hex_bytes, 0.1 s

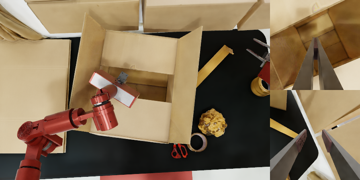R 472 980 378, -46 53 71, 38 -60 70, 39. L -44 987 232, 18 91 37, 85 4 -53, 0. Camera 1221, 0 98 20, 100 0 0

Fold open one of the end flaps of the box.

80080080080080080094182F7E982E7F38097FFFFF
